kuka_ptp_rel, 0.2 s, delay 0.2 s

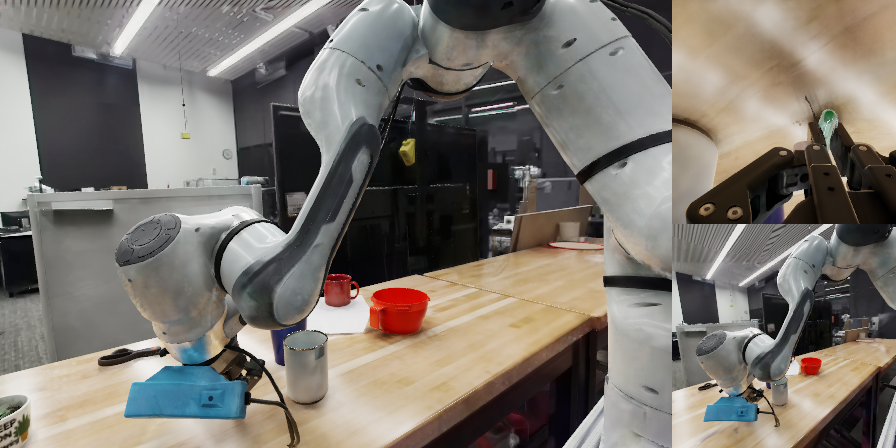R joints 19 27 27 -120 -62 127 134, 467 325 15, 37 -37 -85, 70 72 -1, 13. Camera -39 506 337, 78 -62 -9, -63 -78 -3

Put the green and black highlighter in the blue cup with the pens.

PTP_REL {A1 -2.22, A2 -2.78, A3 0.98, A4 -0.96, A5 5.17, A6 2.01, A7 -5.12}
GRIP(0.0)
